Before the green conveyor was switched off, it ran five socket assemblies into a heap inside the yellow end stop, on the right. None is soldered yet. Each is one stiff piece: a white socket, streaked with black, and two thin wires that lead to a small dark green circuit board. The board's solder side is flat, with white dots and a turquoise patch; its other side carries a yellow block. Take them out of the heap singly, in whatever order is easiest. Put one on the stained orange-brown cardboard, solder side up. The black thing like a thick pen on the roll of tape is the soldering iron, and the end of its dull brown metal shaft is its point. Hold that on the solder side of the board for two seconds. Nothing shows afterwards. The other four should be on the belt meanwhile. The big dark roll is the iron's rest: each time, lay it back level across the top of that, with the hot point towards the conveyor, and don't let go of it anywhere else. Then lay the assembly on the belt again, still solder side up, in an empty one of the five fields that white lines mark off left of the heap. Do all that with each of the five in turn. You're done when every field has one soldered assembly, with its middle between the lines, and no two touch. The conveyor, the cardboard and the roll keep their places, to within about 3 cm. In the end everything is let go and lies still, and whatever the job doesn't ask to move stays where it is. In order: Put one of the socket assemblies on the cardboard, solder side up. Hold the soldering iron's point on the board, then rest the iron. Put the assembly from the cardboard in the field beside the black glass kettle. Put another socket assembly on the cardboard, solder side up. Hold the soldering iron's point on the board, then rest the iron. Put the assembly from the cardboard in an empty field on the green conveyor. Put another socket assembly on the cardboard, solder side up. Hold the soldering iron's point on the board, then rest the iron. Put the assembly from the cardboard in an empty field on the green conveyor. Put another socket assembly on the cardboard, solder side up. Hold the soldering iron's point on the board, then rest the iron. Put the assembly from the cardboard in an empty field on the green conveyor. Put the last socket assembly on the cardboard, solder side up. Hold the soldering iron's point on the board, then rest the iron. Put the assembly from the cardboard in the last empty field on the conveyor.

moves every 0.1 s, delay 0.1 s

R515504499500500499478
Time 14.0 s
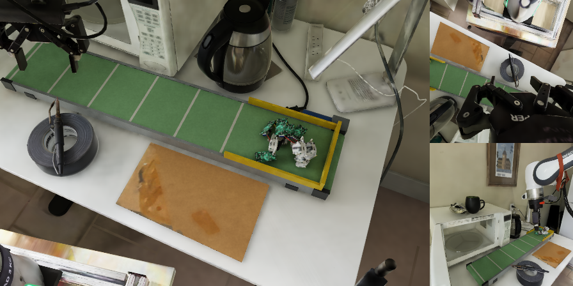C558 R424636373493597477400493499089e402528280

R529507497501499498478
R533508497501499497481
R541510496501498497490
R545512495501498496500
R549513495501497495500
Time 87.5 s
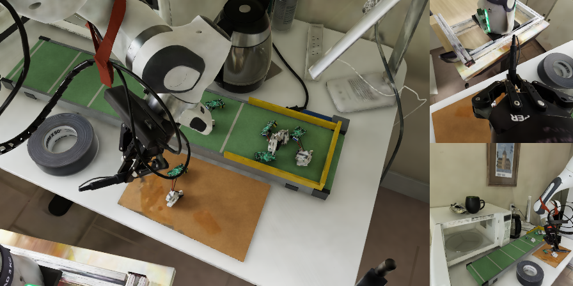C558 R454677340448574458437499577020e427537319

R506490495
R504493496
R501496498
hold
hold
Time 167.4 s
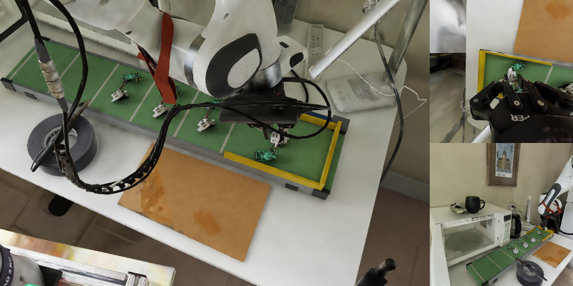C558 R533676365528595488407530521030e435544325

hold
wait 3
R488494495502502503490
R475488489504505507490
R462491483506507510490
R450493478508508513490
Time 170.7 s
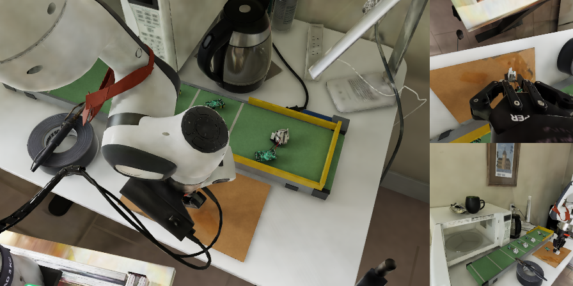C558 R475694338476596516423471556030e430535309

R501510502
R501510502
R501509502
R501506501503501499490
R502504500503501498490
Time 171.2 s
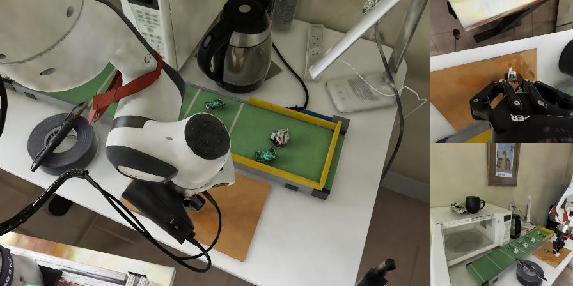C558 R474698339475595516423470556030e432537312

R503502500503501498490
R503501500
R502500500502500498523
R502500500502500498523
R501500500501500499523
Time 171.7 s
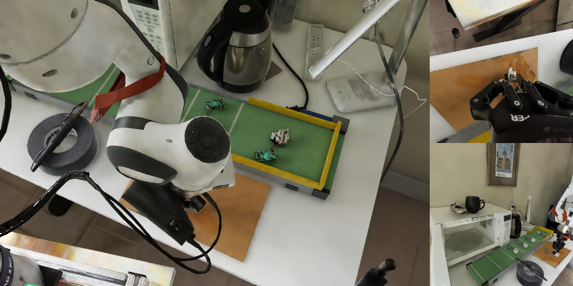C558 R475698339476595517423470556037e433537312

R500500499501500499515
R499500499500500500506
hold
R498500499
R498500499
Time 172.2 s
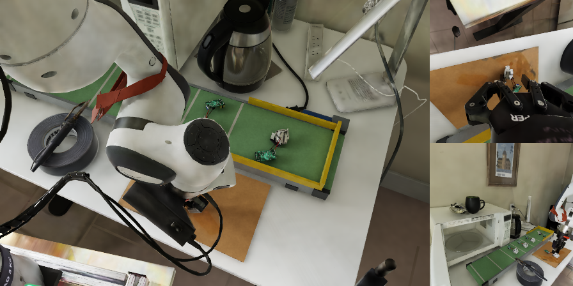C558 R475698339476595518423470556052e432537312

R498500499
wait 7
R497485501
R494470503
R481465510498499499495
R468463517498498498495
R457466521497497498500
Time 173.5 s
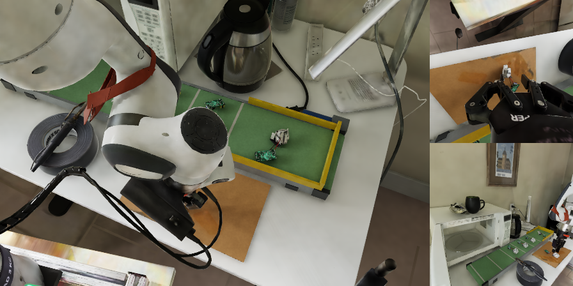C558 R473693341477596515421473555046e428534308

R452474523496497497500
R452480523496497497500
R453485522495497496500
R468489514497498497500
R469490514497498497500
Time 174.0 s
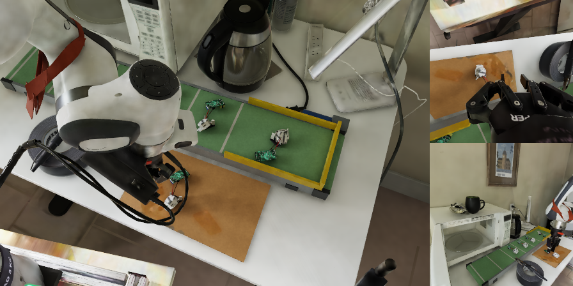C558 R456687350479597508418478552046e416530303

R468491515496498496500
R463490519495497496500
R471492515497498497500
R470491516497498497500
R469491516496498496500
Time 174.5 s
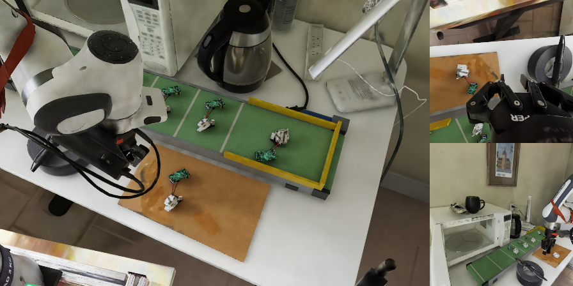C558 R445685356482598502415483550046e411529301

R464490519495498496500
R471492515496498497500
R468491515496498497500
R467491515495498498500
R462490518494497498500
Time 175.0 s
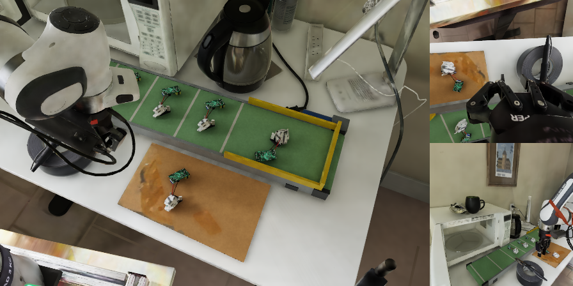C558 R434683363487599497412490547046e407528301

R470491514495498499500
R469490516495498498500
R471490516494498498500
R470490516494498498500
R472491516494498499500
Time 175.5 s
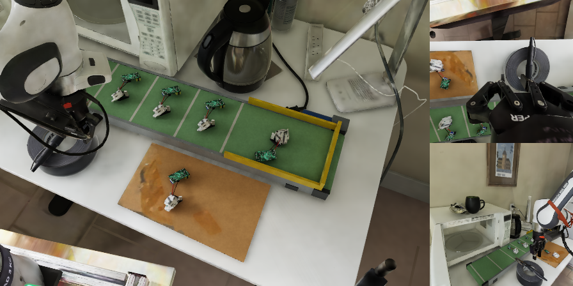C558 R422681369490599492410495544046e404528302

R480493511495499499500
R484494509495499500500
R487496507495499500500
R487497507495499500500
R488498507495499500500
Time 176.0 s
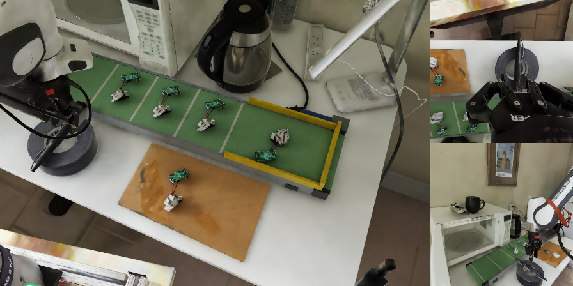C558 R415679373492599489409497542046e403528302

R488498507496500500500
R489498506496500500500
R489498506496500500500
R489498505495499500500
R492498504496500500500
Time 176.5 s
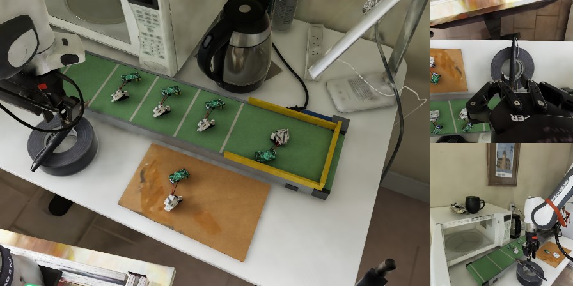C558 R412679375493599488409499541046e403529303

R495499503496500500500
R497499501496500500500
R498499501496500500500
R498499501497500500500
R497499501497500500500
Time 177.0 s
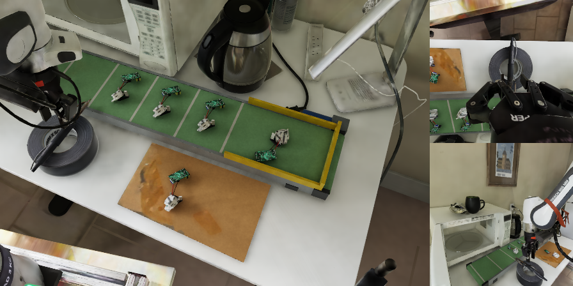C558 R411679375494599487409500541046e403529304

R498499501
hold
hold
hold
hold
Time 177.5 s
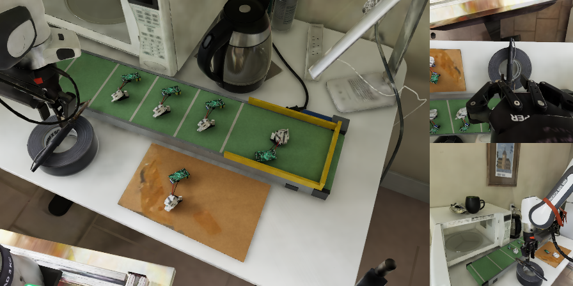C558 R410679376493599484409500541046e403529306

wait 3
R499513497
R498527494500501500500
R497534494
R497537494
R498533496
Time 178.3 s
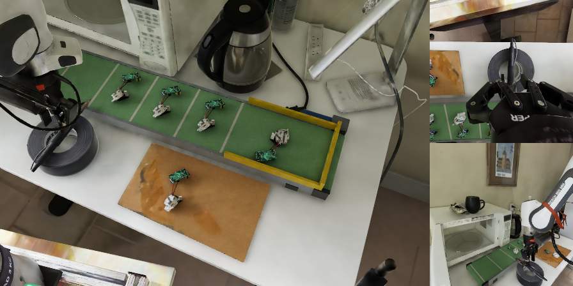C558 R410685374493598483409501541046e405530310

R498528497
R499519499
R499511500
R500505502503500500460
R500502503503500500460
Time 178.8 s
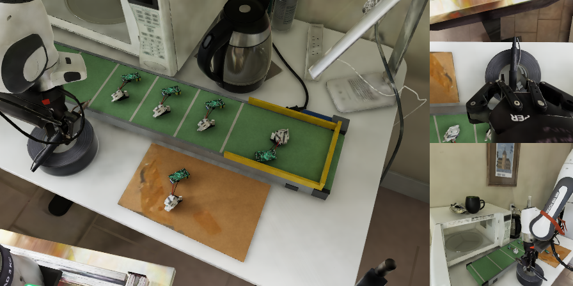C558 R409692373493598482409501541044e408533317

R501501503503500500460
R501501502503500500467
R500501501502500500475
R500501499501500500481
R500501499501500500481
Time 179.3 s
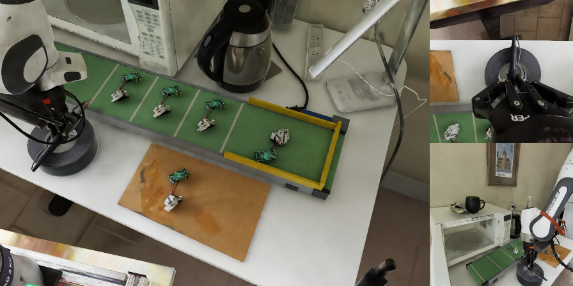C558 R409692374493598483409500542020e408532317

R500501499501500500481
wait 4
R507488494
R514475489500501501490
R524470480496505504490
R532468472493509507490
R532471472492510508490
R533476470491511509490
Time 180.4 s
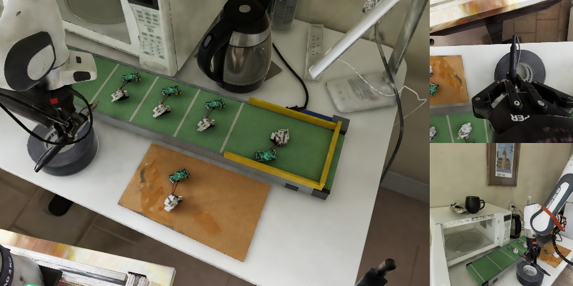C558 R418686368489597480412500548020e408531311

R531480470490512511490
R527483475490511511490
R528484476490512512490
R529484476490513512490
R526486479491512512490
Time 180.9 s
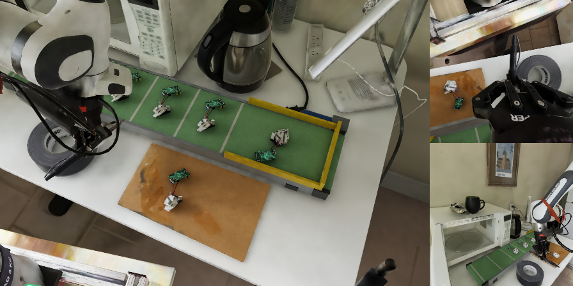C558 R429682358477593471420499560020e411530308

R529487479490512512490
R530488478489512513490
R529489480490511512490
R530490480490511512490
R529491481491510511490
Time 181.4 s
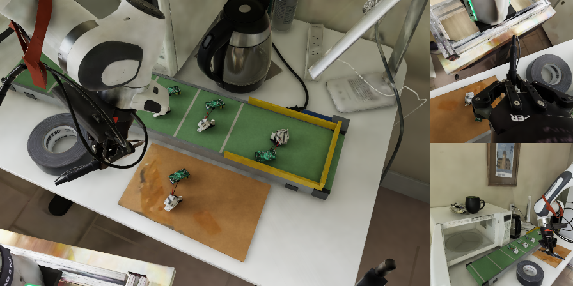C558 R442679348460585466432498574020e418532309

R527491482491508510490
R523491484492506509490
R516492489494504507490
R513492492495503507490
R511492492495502506490
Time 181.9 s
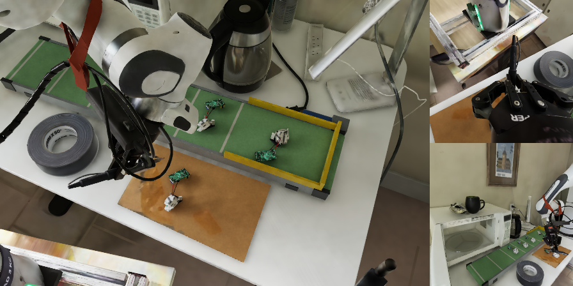C558 R449678342451579464441499580020e424534312

R511492492496502506490
R511492492496502506490
R510492492496502506490
R510492492496501506490
R510492493497501505490
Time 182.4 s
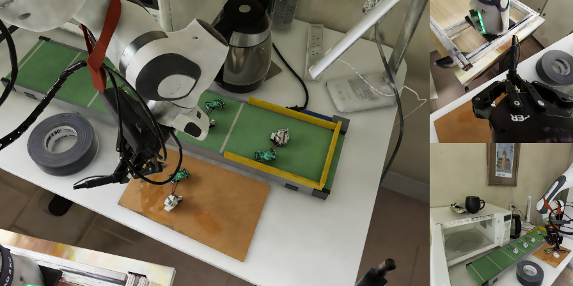C558 R453677340447576463444500583020e427535314

R508492494497501505490
R505492496498500504490
R503492497499500504490
R502493497499499504490
R501492497499499504490
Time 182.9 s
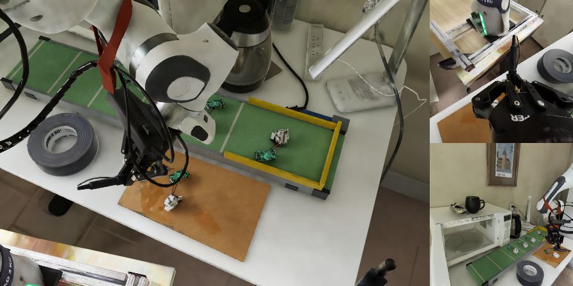C558 R454677339445575463445501584020e429536314

R501493498499499504490
R502494499
R502497499
R501499500
hold
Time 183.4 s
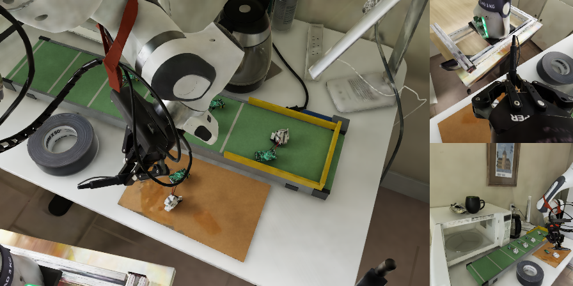C558 R455675338443573462445500584020e429536314

hold
hold
hold
hold
hold
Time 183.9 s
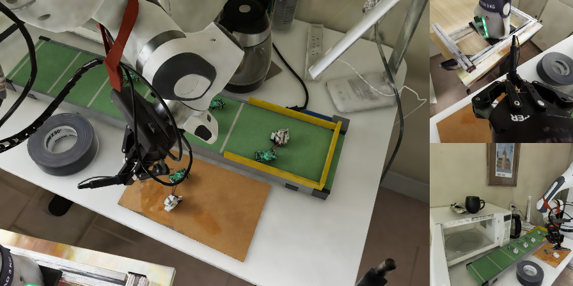C558 R455675338443573462445500583020e430537315

hold
R505507499
R510513498
R513518498
R511520499
R507521500
R504519500
R502517500
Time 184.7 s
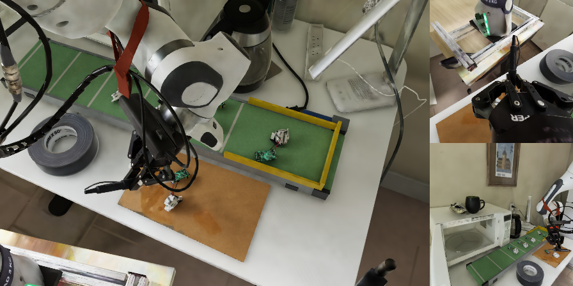C558 R457680337442572461445500583020e433539317

R502512501
R501511501
R500511501502500498490
R500510501502500498490
R499510501502500498490
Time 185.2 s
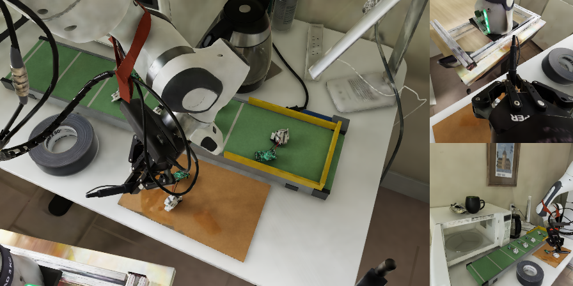C558 R457682336442571461445500583020e435540319

R499510501502500498490
R499510501502500497490
R499510501502500497490
R499509501502500498490
R498507500
R498505501
R498503502
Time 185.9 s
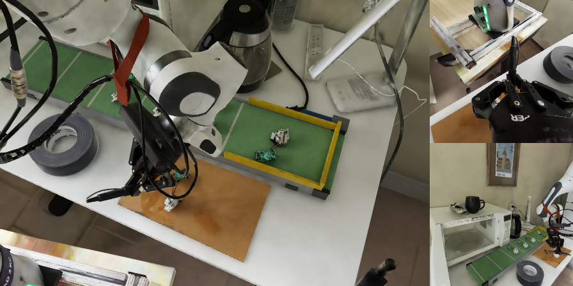C558 R457684336443573462444500583020e435540319

R499501502
R499500501
hold
hold
R499499500
R498499500
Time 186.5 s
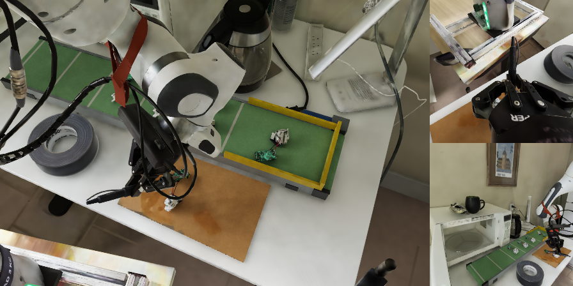C558 R457685336444573462444500583020e435541319

R498500500
R498500500
R498500499
hold
hold
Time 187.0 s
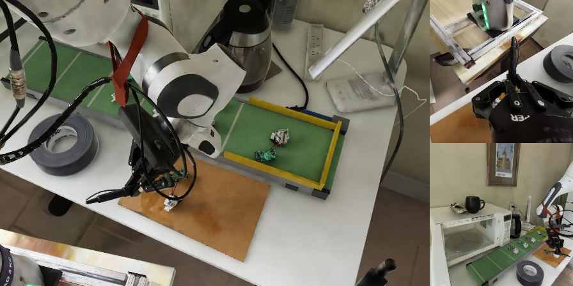C558 R456685336443573462445500583020e435541319

R499501499
hold
R499501499
hold
hold
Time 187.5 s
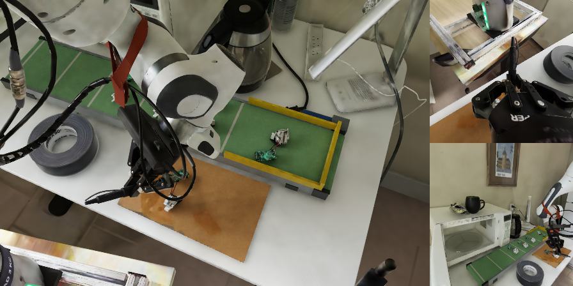C558 R456685336443573462445500583020e434540319

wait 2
R495489506
R490477511
R479476520503496497490
R469476527505493494490
R462479530507491492490
R459486530508490490490
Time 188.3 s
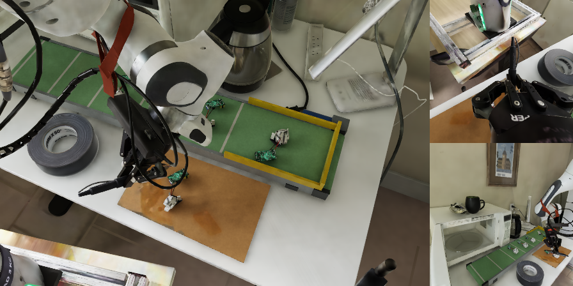C558 R450681343447576462439498580020e429538318

R458491528509489490490
R460494526509490490490
R461496526509490490490
R462496527509490490490
R463496527509490490490
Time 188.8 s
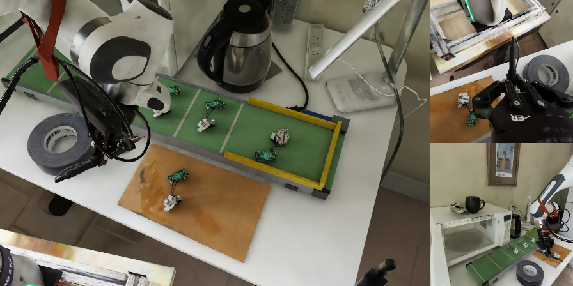C558 R435681354461585464427496569020e418533314

R463496527509490490490
R462496528510490490490
R463496527510490491490
R463499528510490491490
R466502526509491491490
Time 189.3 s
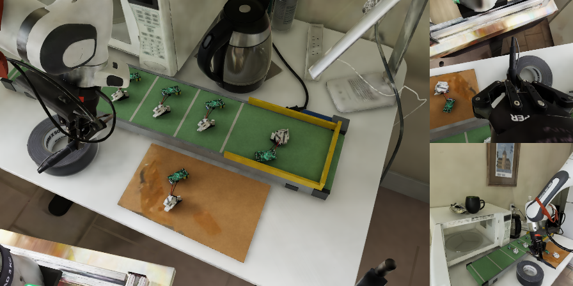C558 R421683365476592469417497556020e411531313

R469504524508492492490
R477503518507493493490
R484506514505495494490
R490509511504496495490
R494511509503496495490
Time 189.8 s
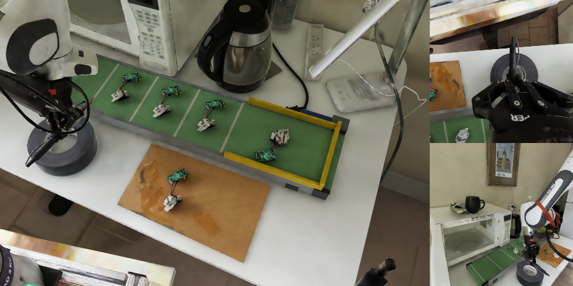C558 R411685372484596476413498549020e408531314

R496512508502496496490
R496510507501497496490
R498510506501498497490
R499509506500499497490
R500509505
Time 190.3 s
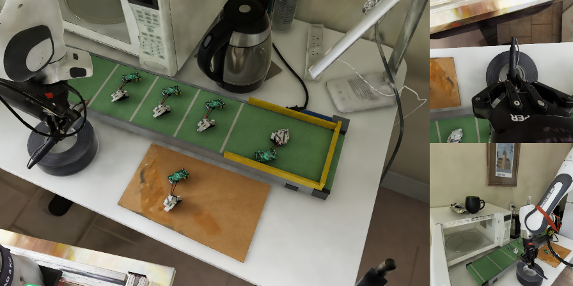C558 R409689373486596477412498547020e408533317

R500509505
R500507506
R500504506
R500502506
R500500507
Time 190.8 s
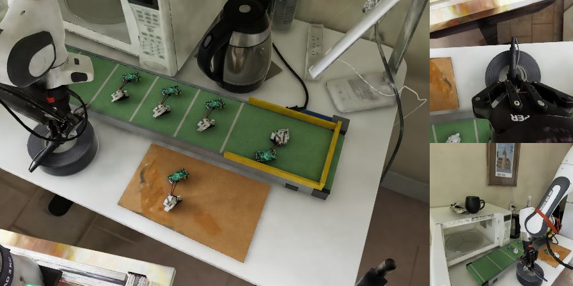C558 R409692372486596477412499547020e409534319

R500500507
R500500507500499498523
R500500506501499498523
R499500505500499499523
R500500502500500500515
